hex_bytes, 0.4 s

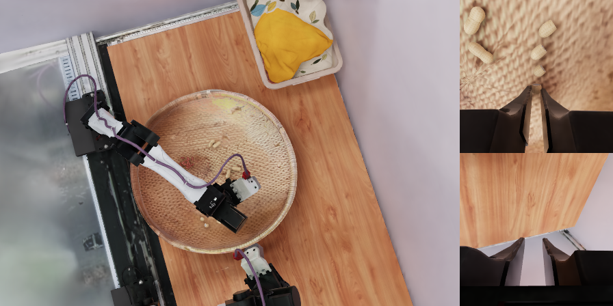R 158 1268 -157, 35 88 31, 79 -46 41, 23. L 13 1466 90, 37 89 27, 53 4 -85, 11. Camera 1493, 2 99 16, 100 -2 0

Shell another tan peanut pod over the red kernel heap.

800800800800800800BD08876E769193C7E971BB19
